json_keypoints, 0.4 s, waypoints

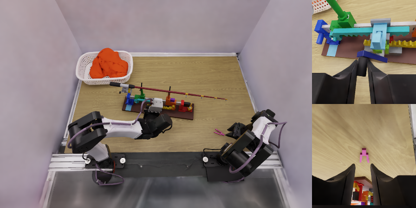R 130 -358 52, 10 11 -99, -87 50 -3, 28. L 248 80 95, 93 8 -35, -1 -97 -24, 18. Camera -183 49 938, 49 -1 -87, -1 -100 1
{"right": {"points": [117.9, -372.2, 170.8, 151.1, -370.3, 53.0, 109.8, -346.6, 51.4]}, "left": {"points": [136.0, 70.5, 137.4, 247.8, 61.5, 90.8, 248.2, 98.4, 100.1]}}

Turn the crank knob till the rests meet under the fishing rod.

{"right": {"points": [118.0, -372.3, 170.8, 151.3, -370.6, 53.0, 109.6, -346.5, 51.4]}, "left": {"points": [136.0, 70.5, 137.5, 247.7, 54.9, 89.1, 248.3, 105.1, 101.8]}}
